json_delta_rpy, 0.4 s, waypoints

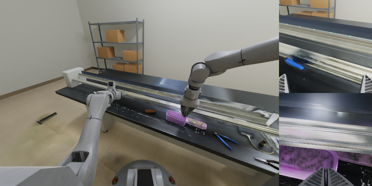R 295 -279 89, 17 -6 -98, -36 -93 0, 2. L 520 213 139, 91 -1 -42, -2 -100 0, 119. Base. Camera -234 26 574, 87 0 -50, 0 -100 -1

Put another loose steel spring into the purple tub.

{"right": {"position": {"x": 16.3, "y": 22.4, "z": -24.5}, "rotation": {"roll": -0.3, "pitch": -0.6, "yaw": -1.5}, "grip": 0.00}, "left": {"position": {"x": -0.2, "y": 0.0, "z": 0.2}}, "base": {"forward": -0.1, "left": -0.1, "turn_left": 0.0}}
